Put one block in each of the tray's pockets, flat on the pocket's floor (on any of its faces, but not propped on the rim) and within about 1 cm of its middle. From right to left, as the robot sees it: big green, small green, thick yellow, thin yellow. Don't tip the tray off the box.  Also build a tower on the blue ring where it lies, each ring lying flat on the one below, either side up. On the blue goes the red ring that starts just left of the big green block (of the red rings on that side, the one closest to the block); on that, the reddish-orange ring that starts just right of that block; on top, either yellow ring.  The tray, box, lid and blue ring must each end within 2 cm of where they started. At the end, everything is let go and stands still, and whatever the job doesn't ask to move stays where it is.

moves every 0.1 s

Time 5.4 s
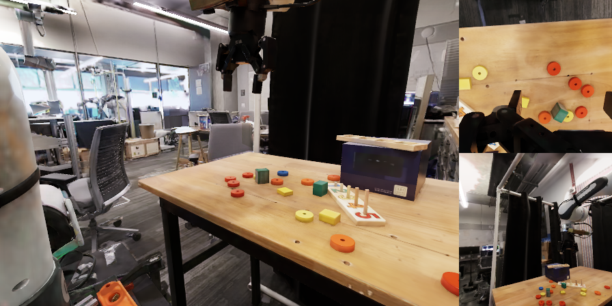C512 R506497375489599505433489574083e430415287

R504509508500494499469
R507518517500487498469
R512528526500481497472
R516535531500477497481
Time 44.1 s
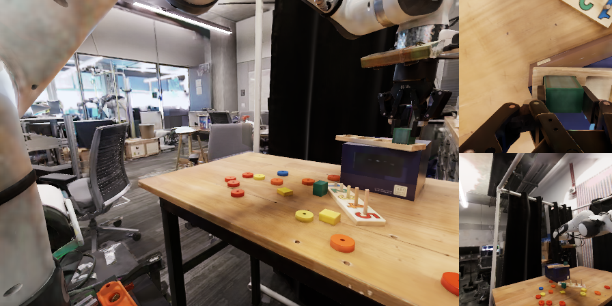C512 R603521381497600501463498593037e494447332

R511505498
R510505500
R507504502
R504503502
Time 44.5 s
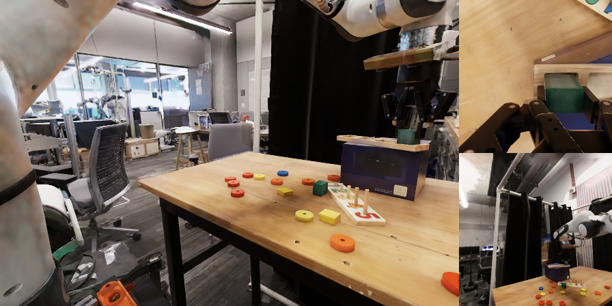C512 R605522380499600501463499593037e495448332

R502501502
R501501502
R501501502
hold
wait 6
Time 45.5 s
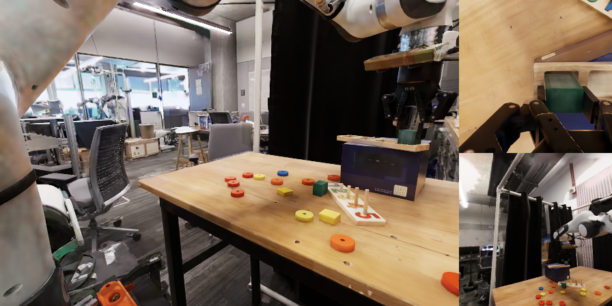C512 R605522380499600501463499593037e495448332

hold
hold
hold
hold
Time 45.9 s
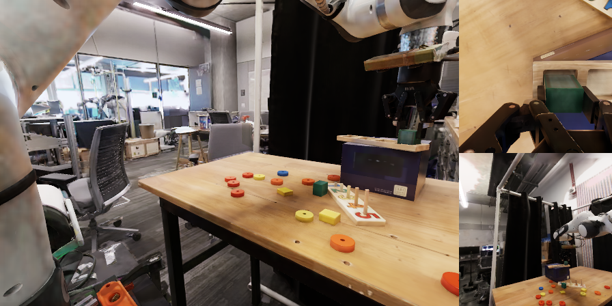C512 R606522380499600502463498593037e495448332

hold
hold
R499500499499500501514
R499500499499500501511
R499499499499500501511
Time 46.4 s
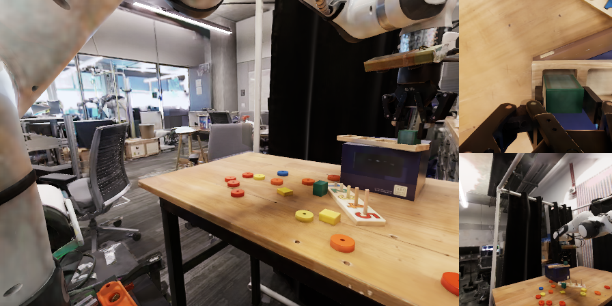C512 R606522381499600501463498593045e495449332

R498496499499500501506
R498481498
R498466498
R487449499
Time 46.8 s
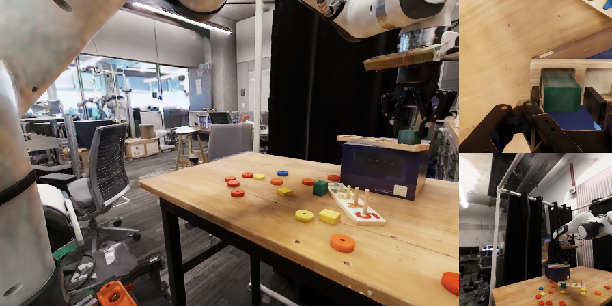C512 R606520381499600501462499593048e495449333

R478437499500500499500
R463451500
R451467499
R441486497
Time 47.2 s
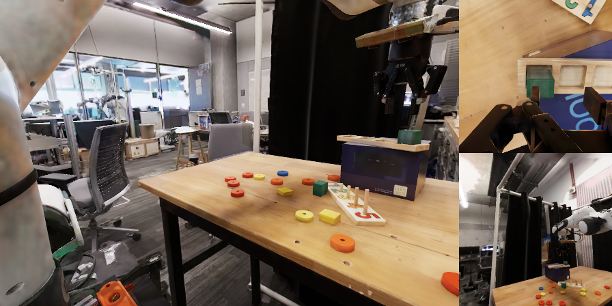C512 R600508385500600503461497592048e491443332

R449496494
R449506492498501499500
R449512491
R446516491
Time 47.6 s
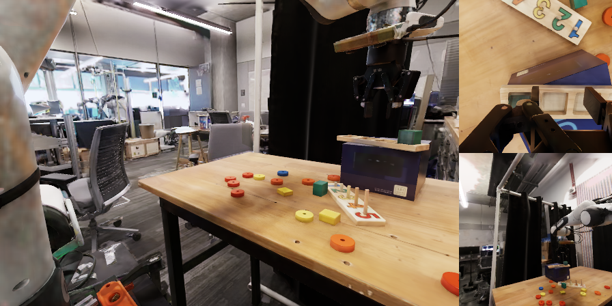C512 R588512386499600502461497592048e482435330

R453511491
R452512492
R452514493499501497500
R450518494499501497500
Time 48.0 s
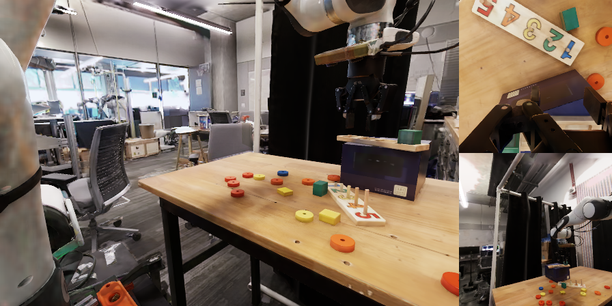C512 R578518387498600502461498592048e476429328

R456513494499500497500
R455515494499500497500
R456516494499500497500
R453520495499500497500
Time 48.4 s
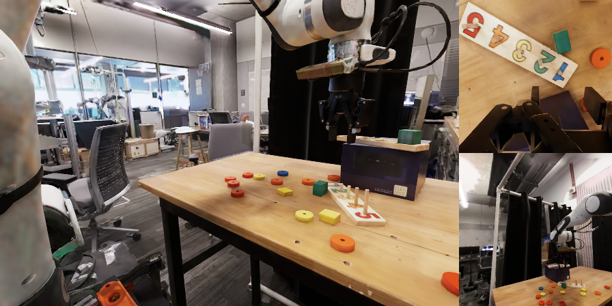C512 R568526388499600501460498592048e471426326

R460515495499500497500
R459516496500500496500
R459516496500500496500
R455519496500500496500
